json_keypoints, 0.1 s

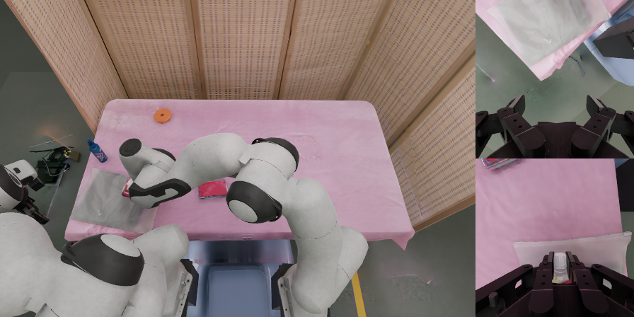R 298 338 94, 0 2 -100, -98 20 1, 16. L 132 616 291, 0 0 -100, -65 -76 0, 85. Camera -147 2 1131, 51 1 -86, 4 -100 2
{"right": {"points": [298.0, 334.7, 213.5, 315.7, 334.1, 93.5, 280.1, 341.2, 93.7]}, "left": {"points": [132.5, 616.0, 410.6, 98.4, 576.3, 290.6, 166.1, 656.2, 290.6]}}

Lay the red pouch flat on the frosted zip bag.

{"right": {"points": [290.1, 377.3, 203.8, 299.7, 375.2, 83.8, 279.6, 378.9, 83.9]}, "left": {"points": [132.5, 616.1, 410.6, 98.4, 576.2, 290.6, 166.1, 656.3, 290.6]}}
